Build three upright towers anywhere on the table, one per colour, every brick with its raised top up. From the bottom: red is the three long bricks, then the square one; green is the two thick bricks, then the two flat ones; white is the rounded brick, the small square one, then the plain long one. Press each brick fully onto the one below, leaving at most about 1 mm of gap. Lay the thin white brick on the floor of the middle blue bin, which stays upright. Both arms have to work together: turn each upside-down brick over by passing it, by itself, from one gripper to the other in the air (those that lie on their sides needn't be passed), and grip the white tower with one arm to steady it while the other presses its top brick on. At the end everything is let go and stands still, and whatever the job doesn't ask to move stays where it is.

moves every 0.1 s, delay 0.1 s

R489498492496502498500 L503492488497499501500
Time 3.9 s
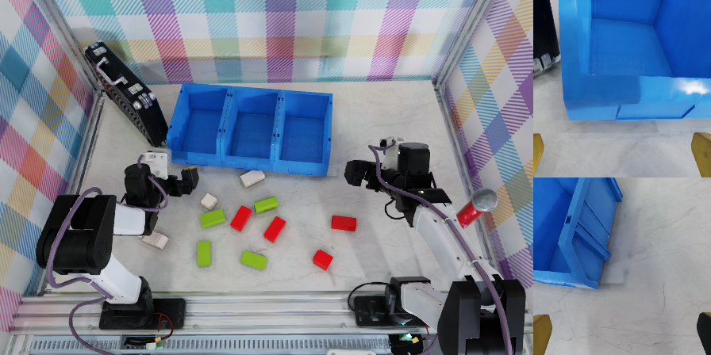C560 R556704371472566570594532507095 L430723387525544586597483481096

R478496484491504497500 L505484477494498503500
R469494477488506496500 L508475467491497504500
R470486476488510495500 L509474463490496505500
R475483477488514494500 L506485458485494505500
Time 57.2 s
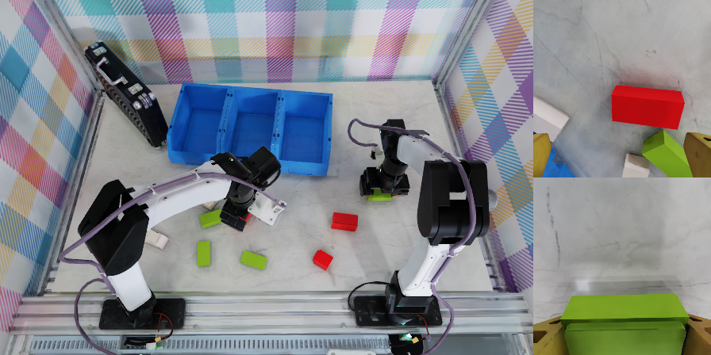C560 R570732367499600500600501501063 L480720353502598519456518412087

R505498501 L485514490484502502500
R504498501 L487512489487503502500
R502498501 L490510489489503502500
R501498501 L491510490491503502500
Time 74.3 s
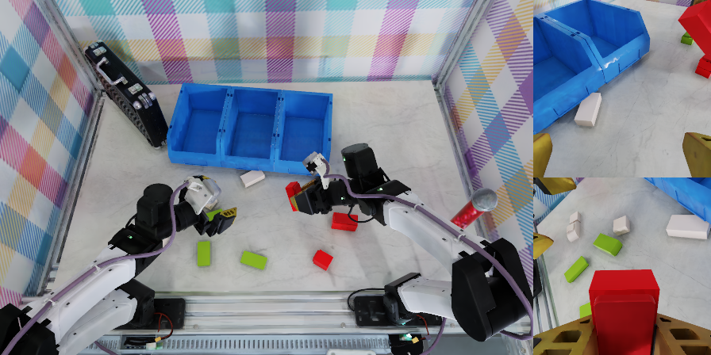C560 R512701350420557520549541577031 L468700351568541561565504425085

R532524492505492470490 L487520503475477505500
R532524490504491470490 L486521502475476506500
R532522490503489471490 L486521501475476506500
R532523490501488471490 L486521501476477506500
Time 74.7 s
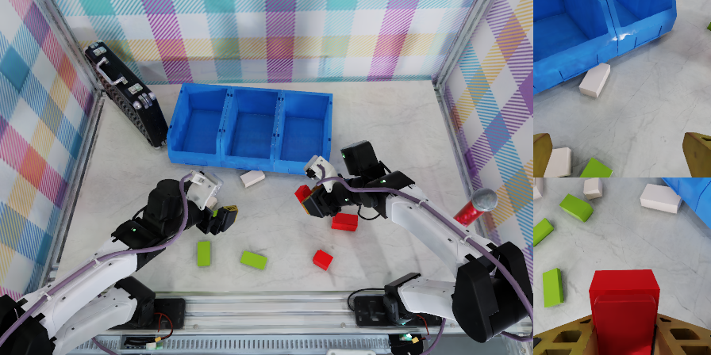C560 R518704349434572521552524582031 L467704352556555562577494436085

R531524489499486471490 L485521500476477506500
R530525488497485471490 L485520499477477506500
R530525487496484471490 L486519498477477506500
R530523487495483472490 L487519497477478506500
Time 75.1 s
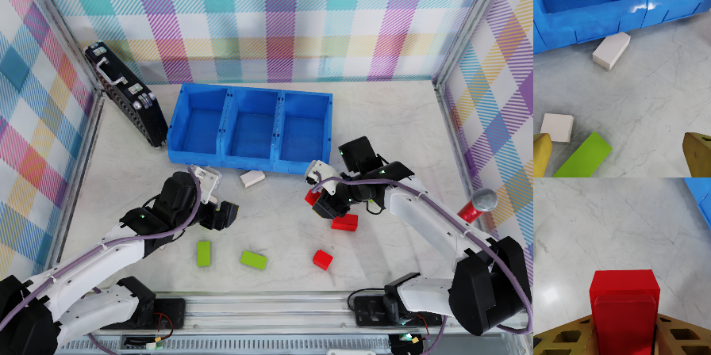C560 R526708349452585519547507588031 L464708352541570558588486454085

R530521486494482473490 L487519496477478507500
R529521485492480473490 L486519495477478507500
R528520484491479474490 L486518494477478507500
R528519484490479474490 L486518493477478507500
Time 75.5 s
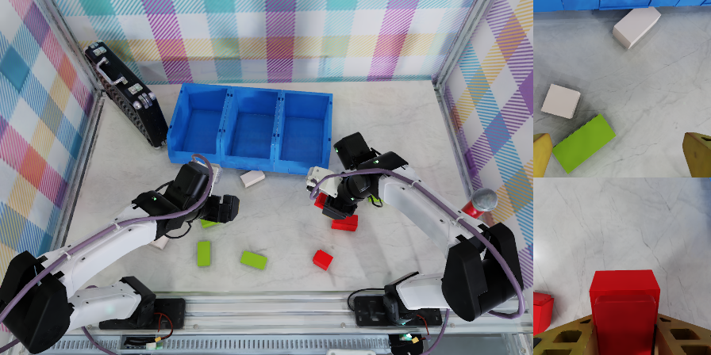C560 R533712349472595513532496595031 L462713353527584547596482477085

R529520485490481476490 L484519492477478508500
R530522486490483477490 L483519492476478508500
R528524488490488481490 L482518491476478509500
R526525490491492484490 L481518491476478509500
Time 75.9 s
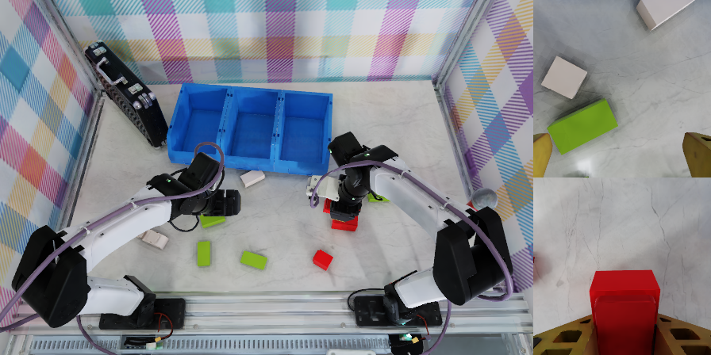C560 R539716349489599507517494598031 L461717353516593533599483498085

R520520489492495489490 L482517489475478508500
R515516487492497491490 L482518487474478508500
R512515486492498493490 L484518485476480507500
R511514486492499494490 L486518484478483506500
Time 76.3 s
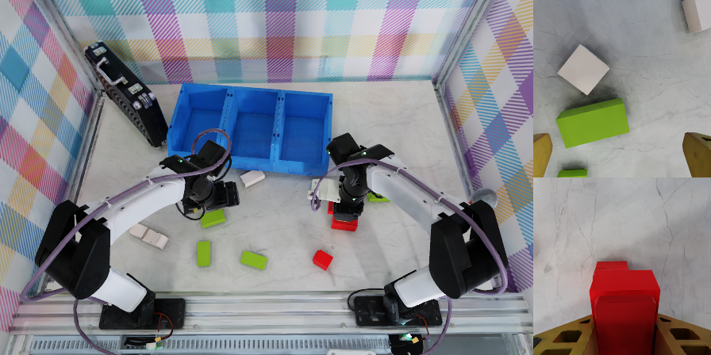C560 R541718350494600507514494599031 L459720355507598519598489519085

R510514485491499494490 L487517482481487506500
R510514485491499495490 L489515484484490505500
R509513486492499495490 L491513485487492504500
R507508488494499496490 L491513487489494504500
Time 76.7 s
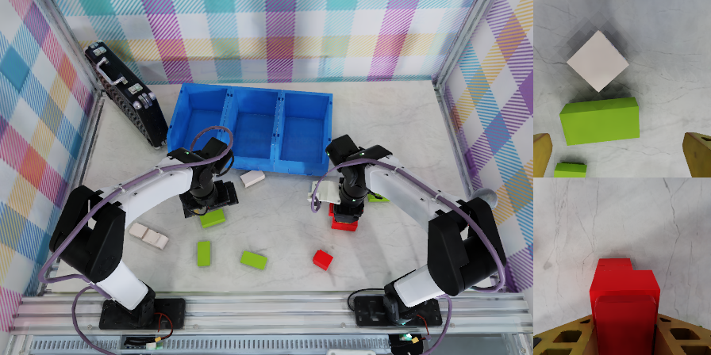C560 R542720349496600505513496599031 L458724354504599510596493527085

R505503492496499498490 L491513488490494504500
R503501495 L491512488491495504500
R502500496 L492510489491496504500
R501500498 L492508489492496504500
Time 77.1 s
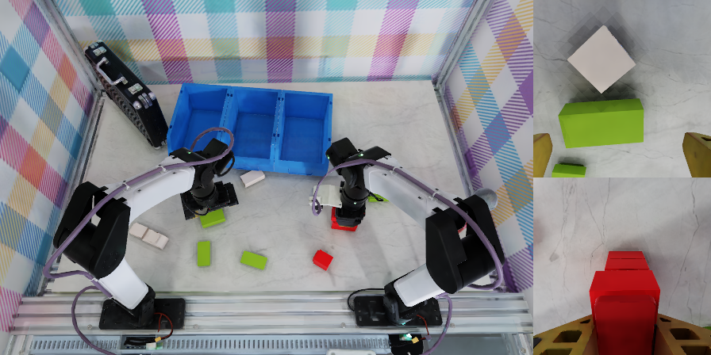C560 R544721347498600501512499599030 L458726354503600507595495529085

L492508489492496504500
L492507489493496503500
L492506489493497503500
L493505490493497503500
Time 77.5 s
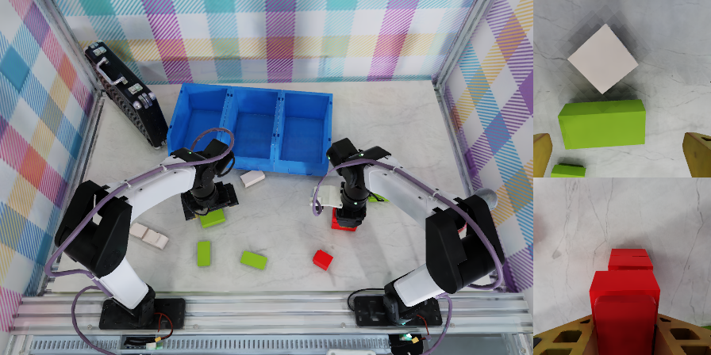C560 R544721346499600500512500599030 L457727353503600506595495531085

L494504490494498503500
L496502493496499502500
L498499497
hold
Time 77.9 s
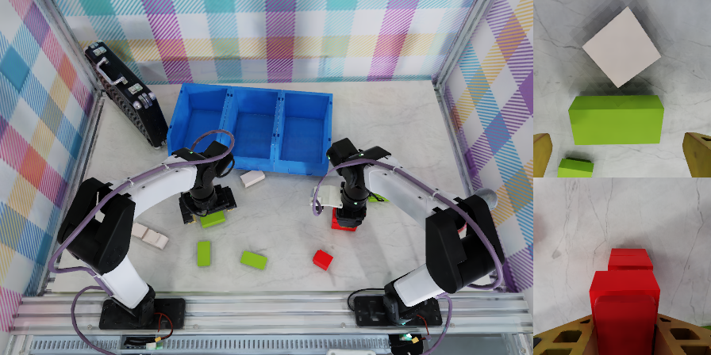C560 R544721346499600500512500599030 L456728351500600500594500533085

hold
hold
L501499502
L501499502
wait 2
R501502501500501499490 L501505501
R502504501 L501510501
R502505502 L501514501
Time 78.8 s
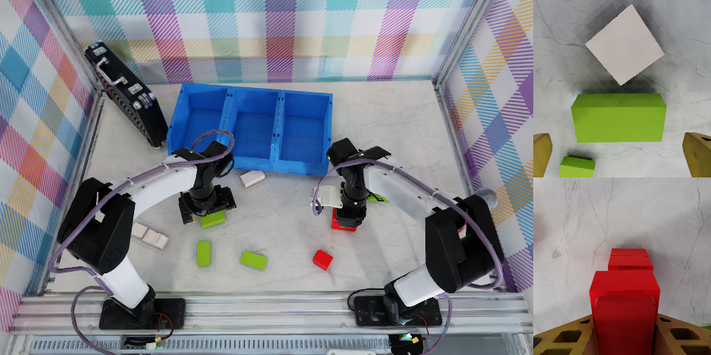C560 R544721346499600500512500599031 L456728351500600500594500533085

R501504502 L501514501
R501504503502501500490 L501515500
R501504503 L500516499
R501504505503501500490 L500518498
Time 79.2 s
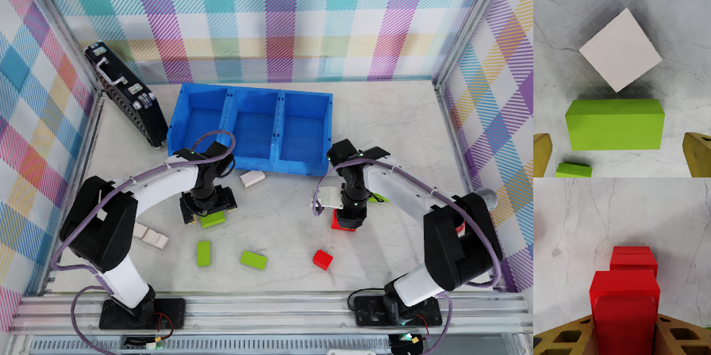C560 R545723345500600498513502599031 L456730351500600500594500533085

R500503507503501500490 L500519498
R499503509504501500490 L500518498
R499503508504501500490 L500514499
R498502508504501501490 L500511499
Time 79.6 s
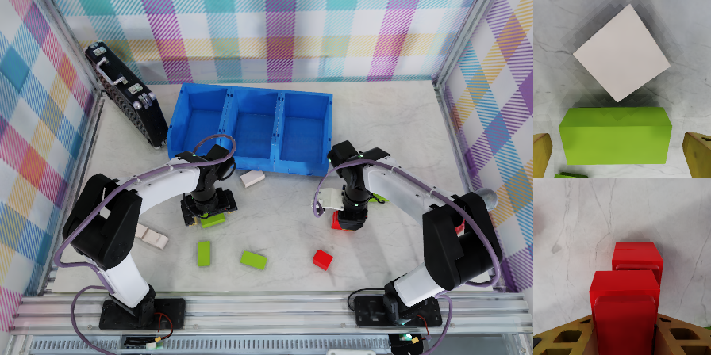C560 R546723345501600497513502599031 L456733351500600500594500533085

R498501507504501501490 L500509499
R497501507504501501490 L499509498
R497501507503501501490 L499509497
R498500506503501501490 L499509497
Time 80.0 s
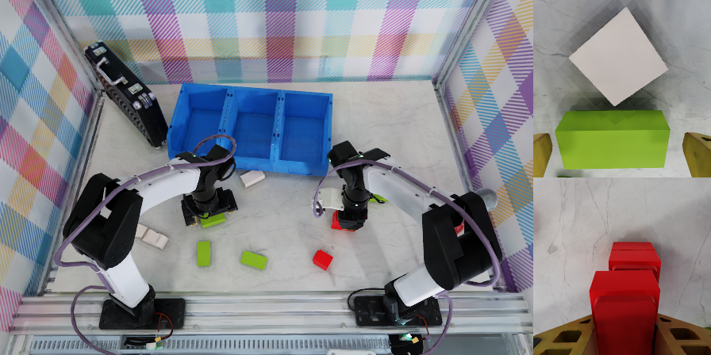C560 R546724346501600498513502599031 L456733352500600500594500533085

R498500505 L499507498
R499500503 L500504500
L501502501
hold
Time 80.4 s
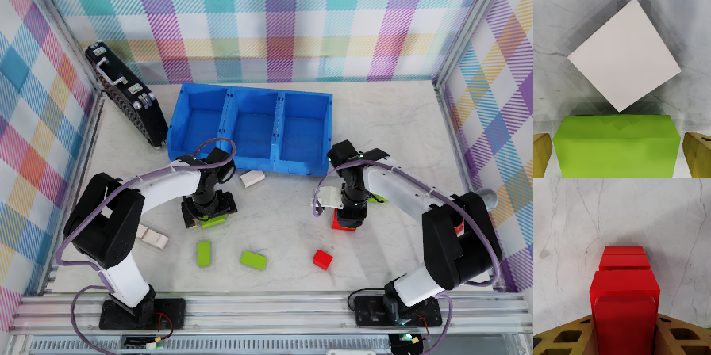C560 R545724347500600501513499599031 L456735351500600501594500533085

hold
hold
hold
hold
R501502499 L500500499500500500460
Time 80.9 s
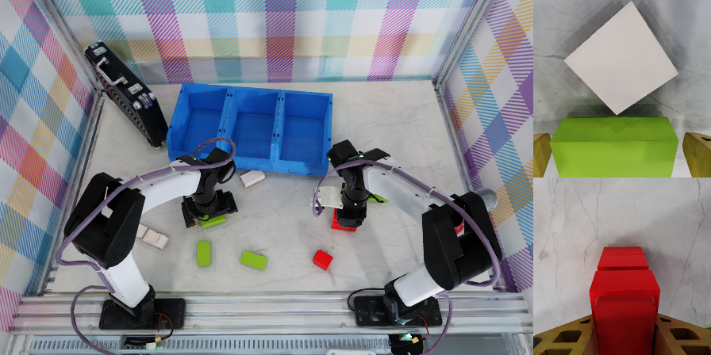C560 R545724347500600501514499599031 L456735351500600501594499533085

R501503499499500500490 L500500499500500500460
R501505498498500499490 L500500499500500500460
R501507498497500499490 L500500499500500500460
R502509496496500499490 L500500499500500500460
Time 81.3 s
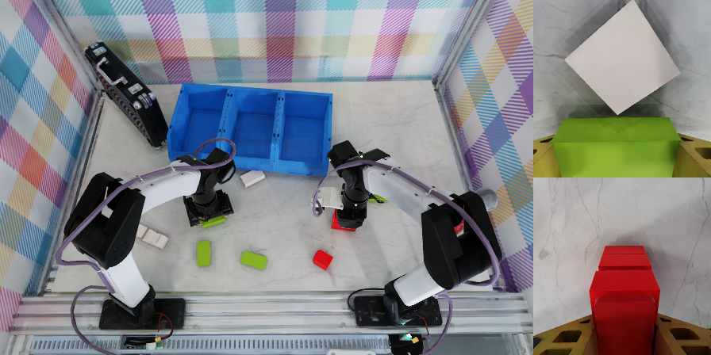C560 R545725347501600500514500599031 L456735351500600501594500533063

R503511493495500498490 L500500499500500500460
R504514491494500498490
R505517489493500497490
R506517486493500497490
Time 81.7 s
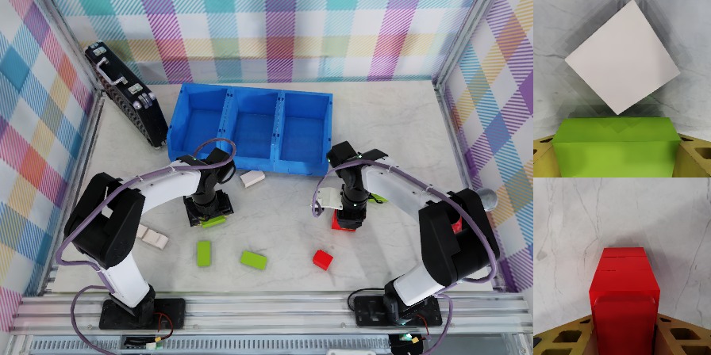C560 R546726347501600499514501599031 L456735351500600501594500533063

R507520483491500497490
R507520483491500497490
R507520484491500497490
R505515488494500497490
R504512491495500498490
R503510492496500498490
R503509493497500499490
R502507495
R501504497499500500490
R500502498
R500500500501500501490
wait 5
R499500500500500500530
R500500500500500500530
R500500500501500501526
hold
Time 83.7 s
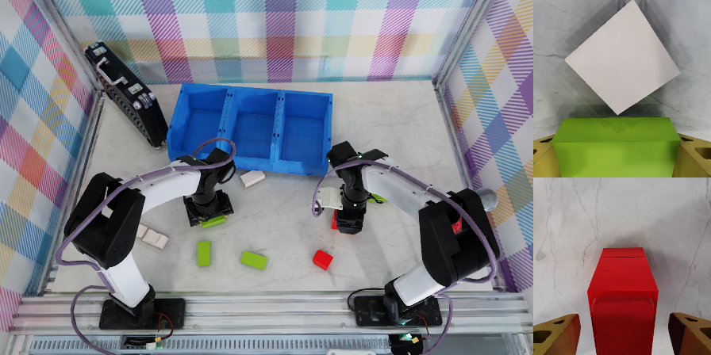C560 R546726347501600499515501599059 L456735351500600501594500533063

hold
R498497502
R498497502
R499490502 L500492500
R499483502 L500484500
R497472502501500502500 L501472500500500498490
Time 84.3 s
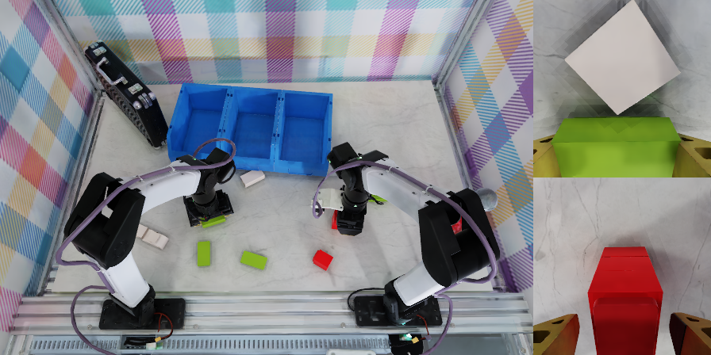C560 R546726347501600499515500599060 L456735351500600501594500533063

R496463502501501503500 L504460500501501496490
R494463500502504507500 L511454502503502489490
R492467496503506511500 L516454504505503483490
R488476493503508517500 L519461502504504479490
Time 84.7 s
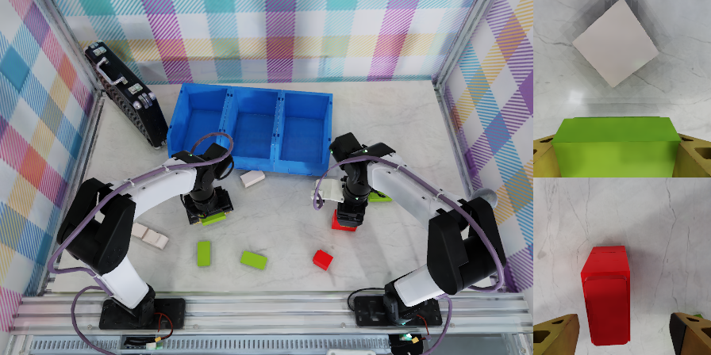C560 R545717349496600507517494598060 L458727351508600502594492533063

R483480494504509521500 L521466502504505476490
R479485495504510524500 L524469502505507474490
R476489497505509526500 L526470503506508473490
R473489502506508528500 L529470505508508472490
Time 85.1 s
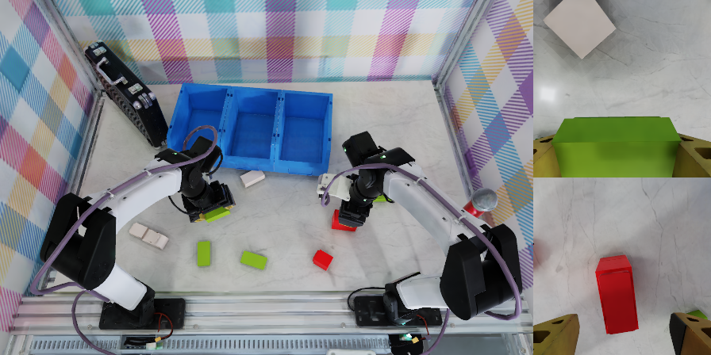C560 R543712348482597513527493596060 L462721350525597502591475532063

R472486505507508529500 L531469507509508470490
R470484507508506530500 L531467508510508469490
R469482508508505531500 L531465509511508469490
R469480508509503532500 L532463510512508469490
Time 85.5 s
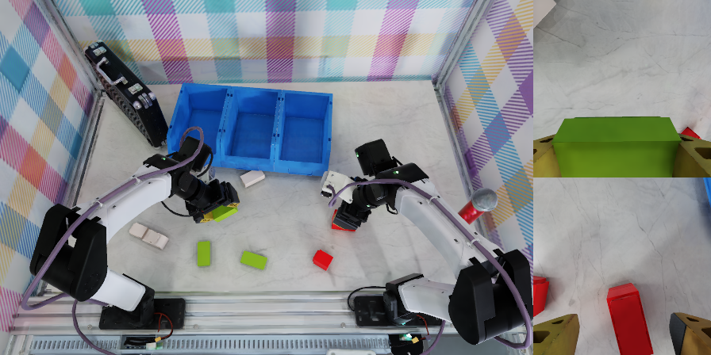C560 R537710347459588522538495592060 L469716349551586503582451528063

R469478509509502532500 L533462510512508468490
R468476509509500533500 L532460510513507468490
R468474509509498533500 L531459510513507467490
R468472509510496533500 L531456510513506467490
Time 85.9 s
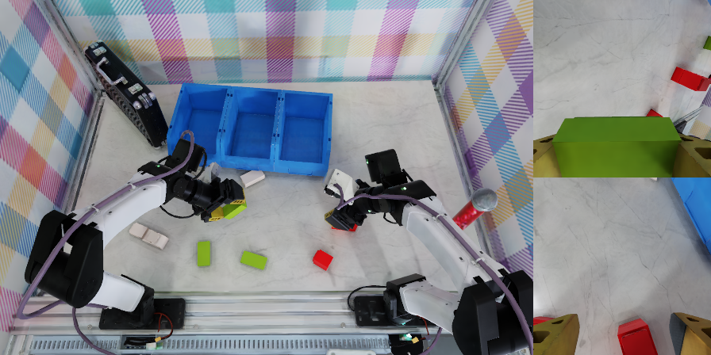C560 R532708348441576528543500590060 L475712349568573504570433523063

R468470508510494533500 L531454511513506466490
R468467508511492533500 L530453511514506466490
R468465508512490533500 L529451511514506466490
R469464507512488532500 L529449511515506466490
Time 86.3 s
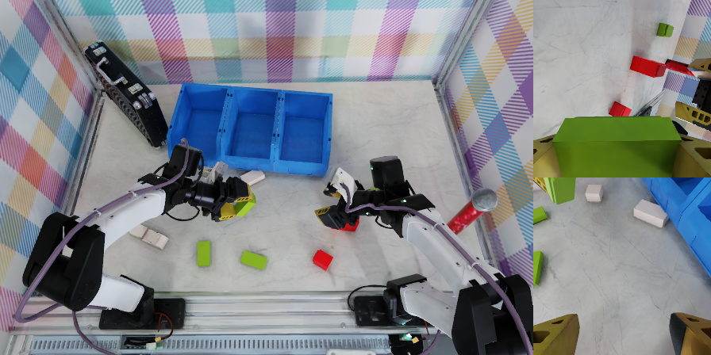C560 R525705349423556531541507591060 L482708349585553504551416519063

R469464506512486531500 L529447510515506466490
R470465505512484529500 L529448509515507466490
R470464502513482528500 L528450507514507467490
R470462500514479526500 L526451503515507470490
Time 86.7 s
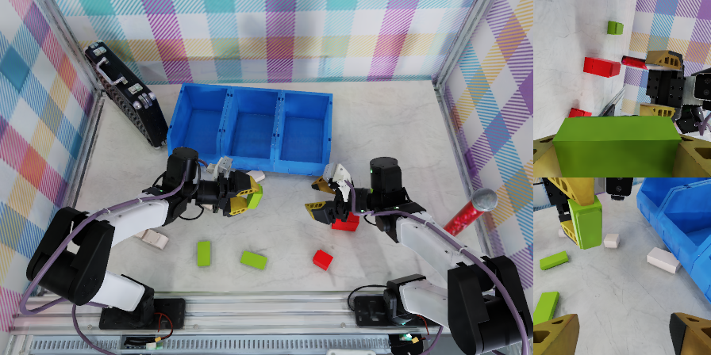C560 R518701351409532527532511594060 L488701352596528507527405515063

R470461498516477525500 L522450501516507472490
R471464495516477520500 L515454500515506479490
R475467493515480516500 L509461499514504485490
R478469492514484513500 L505468497513504490490
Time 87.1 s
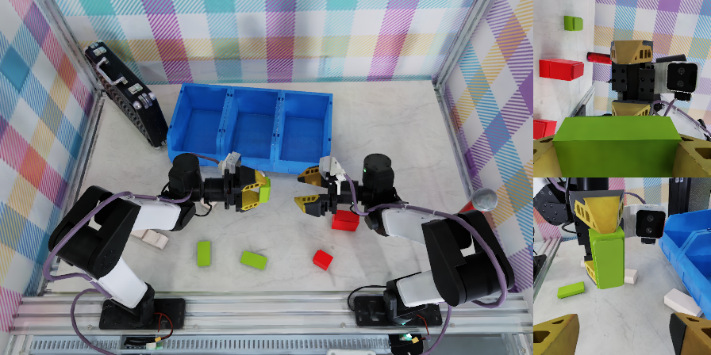C560 R510696353401510512513511599060 L493694354600507505506401510063

R482471495513487510500 L505477496511503493490
R484476497511490507500 L504482496509503495490
R486480498510493506500 L504485497508503495490
R486485498508494504500 L503487498507502496490
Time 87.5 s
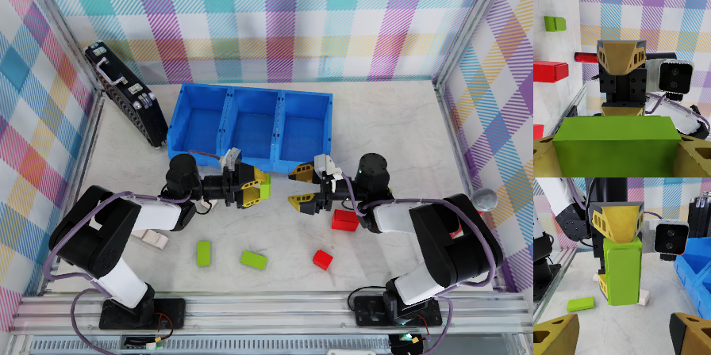C560 R506692352400504505506505600060 L494691353600503504503400506063

R486489499506495503500 L502490499505501497490
R486489500506495503500 L502494500503501499490
R488490502505496503500 L501497501
R491491503504498503500 L501498502
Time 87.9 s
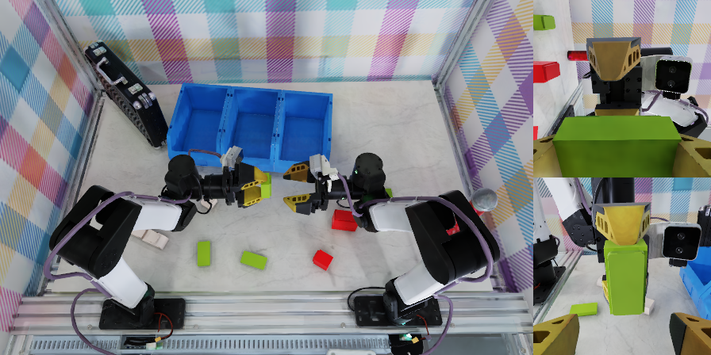C560 R503691351400502502502503600060 L494689352600500502500400502063

R494491503504498502500 L501498502
R494491502505498502500 L501498503
R494491502505498502500 L501498503
R495492502505498502500 L500499502
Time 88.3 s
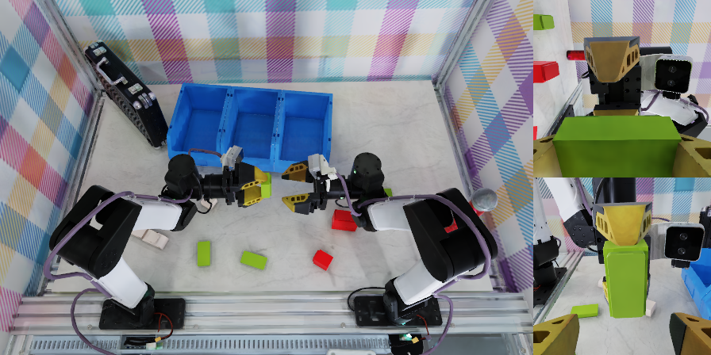C560 R503690351400501501501503600060 L494688352600500502500400501063

R496494502504499502500
R498497501 L500502500
R498498500 L500502500
hold
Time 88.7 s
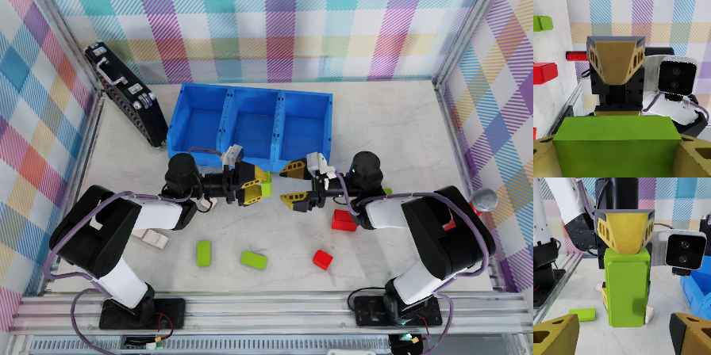C560 R502689352400500500500500600060 L495688353600500502500400501063

hold
hold
hold
hold
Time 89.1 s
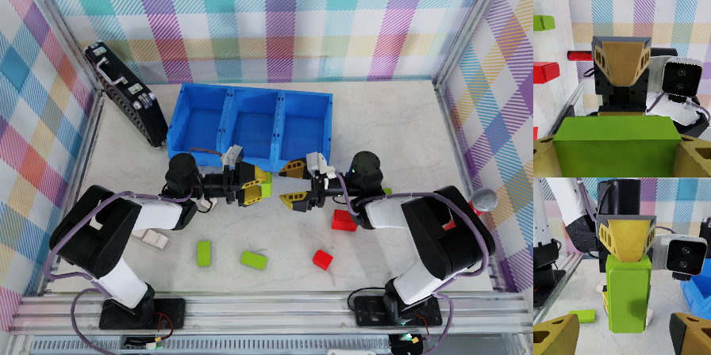C560 R501688351400499500500499600060 L495689353600501502501400502063

hold
R494501500
R488501500
R490501501
R490501504
R491501506499502500500
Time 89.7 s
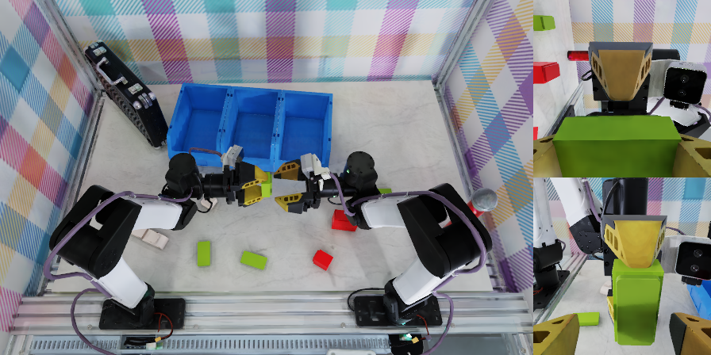C560 R498689350400499497497500600060 L495689353600501502501400502063

R489501505
R493501505
R494500504
R494500505500503501500
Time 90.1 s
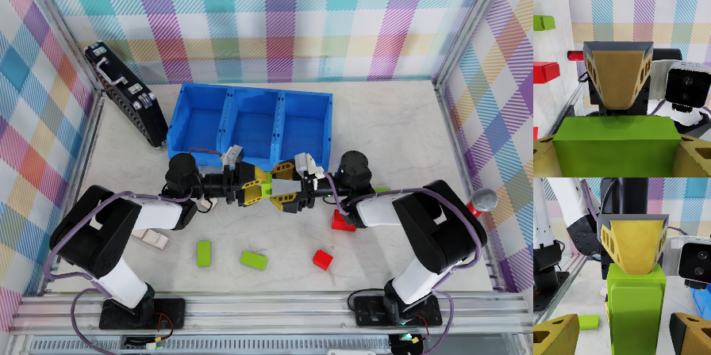C560 R495689351400500496496500600060 L495689353600501502501400502063

R492500505
R491500505
R494498505
R497498504
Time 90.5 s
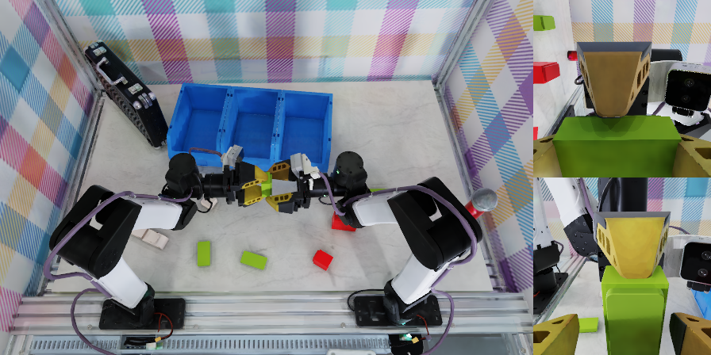C560 R493690351400499497496501600060 L495689353600501502501400502063

R499499504
R500499504
R500499503
R500499503
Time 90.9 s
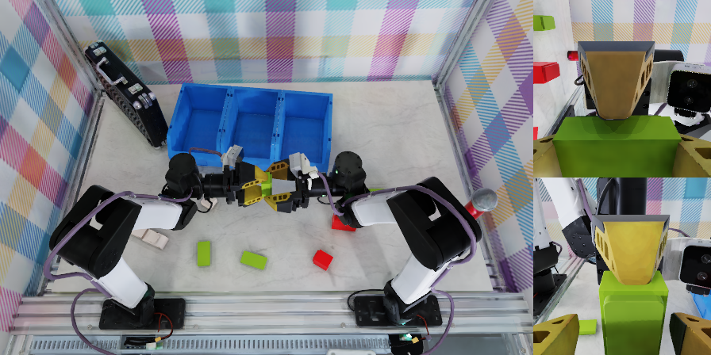C560 R492689351400499497497501600060 L495689353600501502501400502063

R500499503
hold
hold
hold
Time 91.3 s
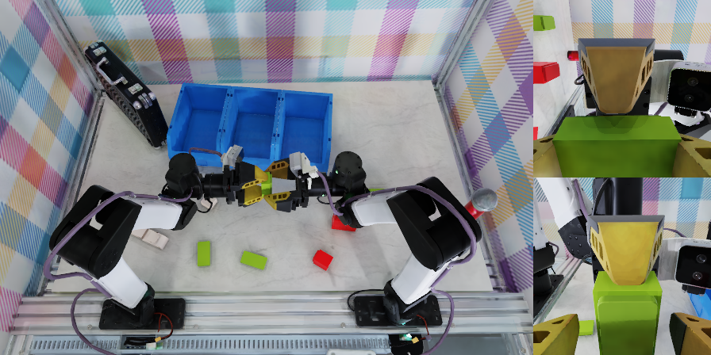C560 R492689352400499499499501600060 L495689353600501502501400502063

hold
hold
R500500500500500500460
R500500500500500500460
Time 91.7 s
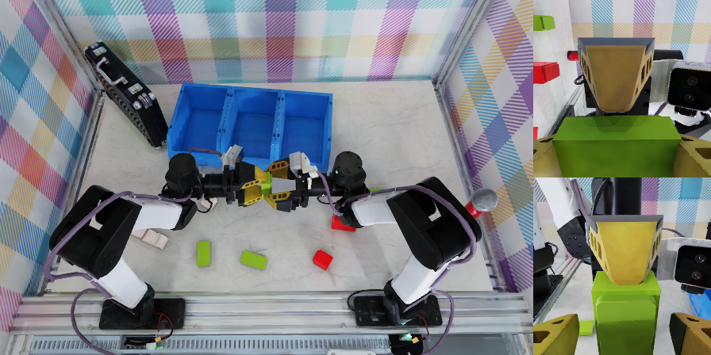C560 R492689352400499499499501600041 L495688353600501502500400501063

R500500500500500500460
R500500499500500500470
R500500499500500500470
R500500499500500500470
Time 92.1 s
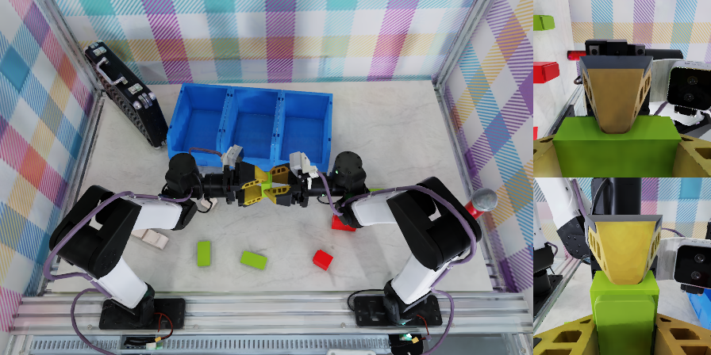C560 R492689352400499499499501600031 L495688352600501502500400501063

L500500500500500500524
L500500500500500500524
L500500500500500500520
hold
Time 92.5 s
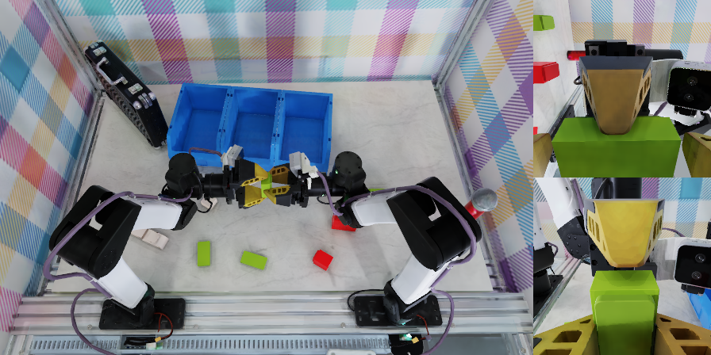C560 R492689352400499499499501600031 L495688352600500502500400501085

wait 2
R509501500 L492501500
R517501500500501499490 L484502500
R528505502501505497490 L479506497501500505500
R537509501501509494490 L476512493501501510500
R540514500501513490490 L481521486500503517500
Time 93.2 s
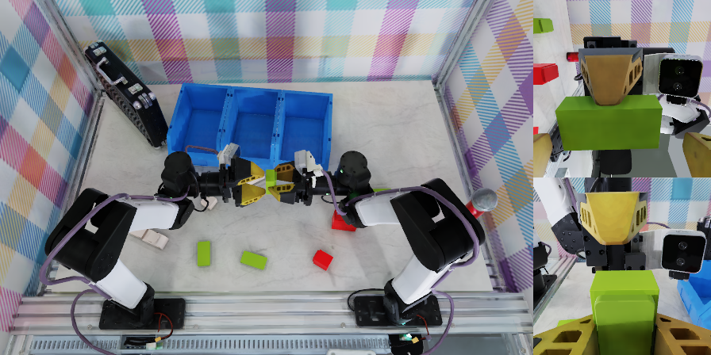C560 R496689354400499505505499600031 L492686353600501502501400498085

R538521501500515486490 L487533482498504523500
R537528503499517482490 L492540481496505527500
R537536506497518480490 L493542480496505529500
R538541506495518477490 L493544479496504531500
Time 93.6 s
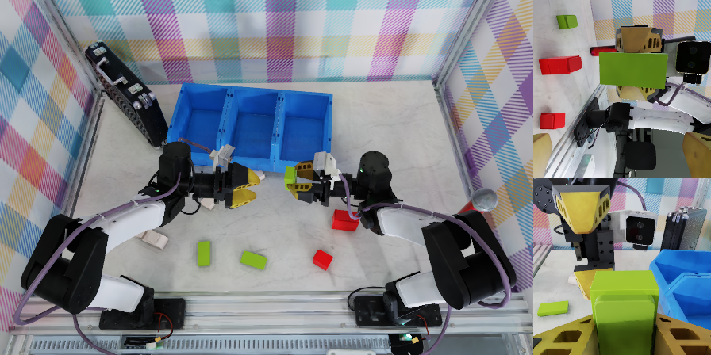C560 R507688356402507520520491598031 L489689349598518500518402492085

R539544505494517475490 L493544475497504532500
R539543503493515474490 L491542475498504532500
R539539502494514473490 L490539476499503532500
R539533503494511472490 L489536478500503531500
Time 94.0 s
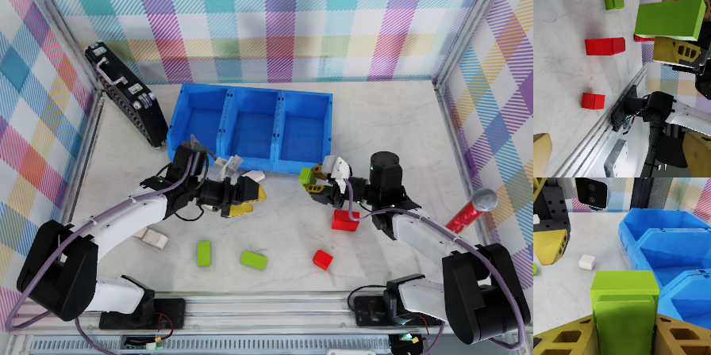C560 R520697359413530540537485592031 L489699343588547496547412488085

R539527503495509472490 L488534479501503531500
R539526502495506471490 L487532481501503531500
R539527499493505471490 L487531482501502531500
R538526497492502471490 L487531482501502531500
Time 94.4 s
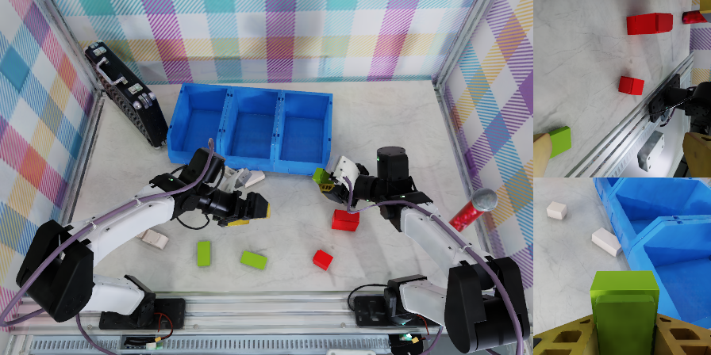C560 R529702363427549547541477588031 L489705337575566495565426483085

R538526496490500471490 L486534482501502532500
R538528496488498471490 L485536483500501533500
R538529494487497471490 L483536484500501534500
R537527492486495472490 L482534484501500534500
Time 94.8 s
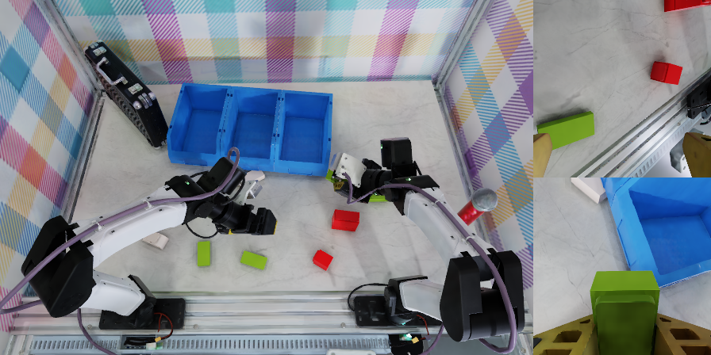C560 R539707366445569547537469588031 L489711331556583495580445475085

R537525491485493473490 L481533484501499534500
R537523491484492475490 L480532484501498534500
R537522490482491476490 L479532485501497534500
R536522488481489477490 L479532487501497533500
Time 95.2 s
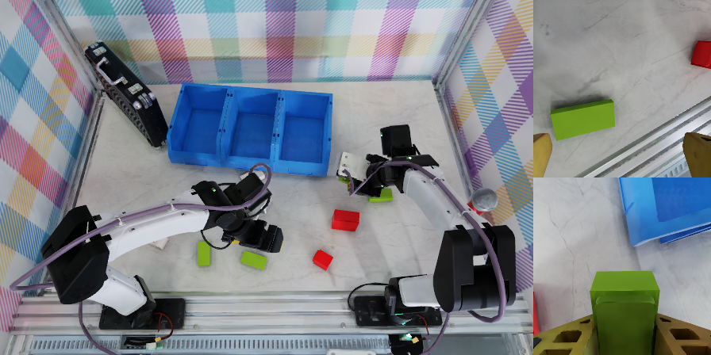C560 R551713369466587537523470593031 L490718325530595498590471467085

R535520487480488478490 L478532488502497531500
R534520485478486479490 L477532492501496526500
R533519484477486481490 L478531494500496521500
R525515481480489487490 L479523498500495516500
